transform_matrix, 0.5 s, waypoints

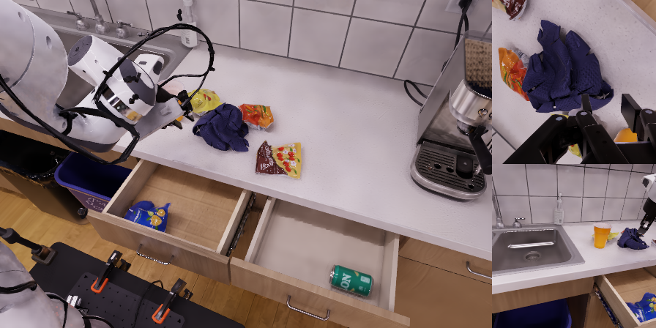R 555 25 314, 48 -24 -84, -53 69 -50, 36. Camera 3 -385 942, 59 24 -77, 38 -92 0
matrix: -0.703 -0.528 0.477 0.555 -0.683 0.689 -0.243 0.025 -0.201 -0.496 -0.845 0.314; gripper: 0.036

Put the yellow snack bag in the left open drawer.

matrix: -0.488 -0.649 0.584 0.587 -0.855 0.490 -0.170 0.041 -0.176 -0.582 -0.794 0.298
